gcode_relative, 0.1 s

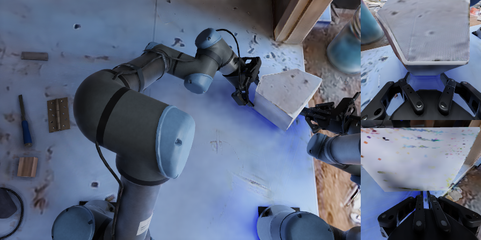R 401 -406 24, 50 60 -62, 77 -64 0, 12. L 455 -240 28, -31 -65 -69, -92 40 4, 85. Camera 74 16 973, 29 2 -96, 3 -100 -1

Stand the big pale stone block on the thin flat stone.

T1 G91 G1 X0.5 Y2.3 Z-0.2 A0.2 B0.0 C0.2 S12.1
T2 G91 G1 X0.1 Y2.5 Z0.0 A0.0 B0.0 C0.0 S75.7
